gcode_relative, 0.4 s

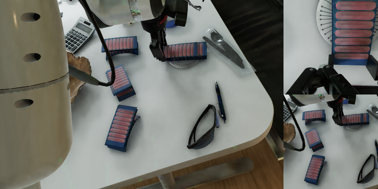R 619 17 29, 0 0 -100, -100 -5 0, 56. Camera -17 -219 717, 54 31 -78, 18 -95 -25

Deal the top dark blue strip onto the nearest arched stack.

G91 G1 X0.0 Y0.1 Z12.9 A0.0 B-0.1 C0.0 S44.7
